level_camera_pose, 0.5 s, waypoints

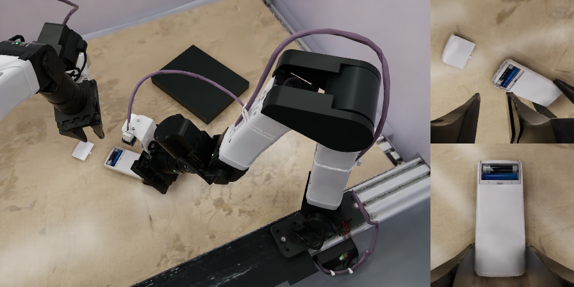R -156 710 365, -78 55 29, 34 -1 94, 54. L -274 638 414, 2 97 24, 97 -7 21, 34. Camera 731, -1 86 52, 100 1 0
R461678341422555529534499594054 L431660353502597524597493521034

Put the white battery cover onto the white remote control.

R461678341421555529533499594013 L420663356498600505560497580065
